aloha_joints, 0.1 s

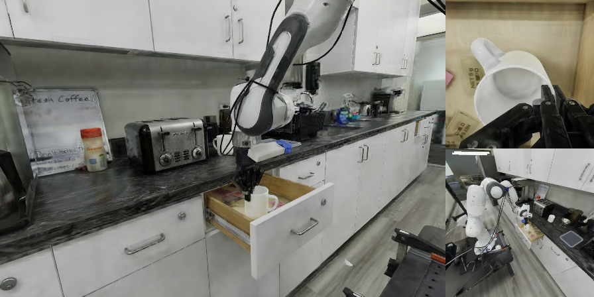R joints -7 27 10 -126 -10 152 10, 553 33 -51, 0 -1 -100, 0 100 -1, 6. Camera 88 477 248, 78 -59 -21, -61 -79 -5
[-0.114, 0.464, 0.166, -2.197, -0.182, 2.661, 0.168, 0.07]

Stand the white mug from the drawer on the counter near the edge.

[-0.164, 0.250, 0.221, -2.196, -0.089, 2.443, 0.098, 0.00]
